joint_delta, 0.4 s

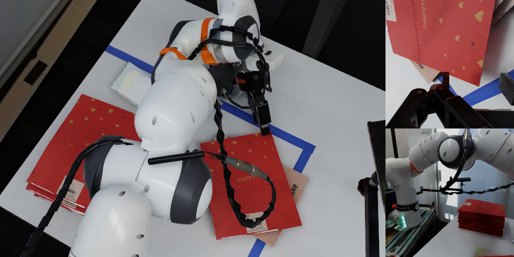R joints -12 66 -7 -52 -21 89 59, 600 -290 60, -56 -31 -77, 74 23 -63, 66. Camera 50 -183 1251, 40 5 -91, 12 -99 0

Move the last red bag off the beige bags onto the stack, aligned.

R494464498392492574516499
